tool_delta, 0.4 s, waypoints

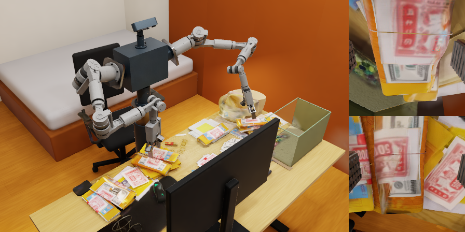R -105 1156 1350, 0 100 0, -42 0 -91, 79. L 494 1184 1739, 32 94 -9, -4 11 99, 80. Camera 1299, 0 56 83, 100 0 0

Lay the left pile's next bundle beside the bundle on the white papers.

R499498501500500499501 L514502541499499500501
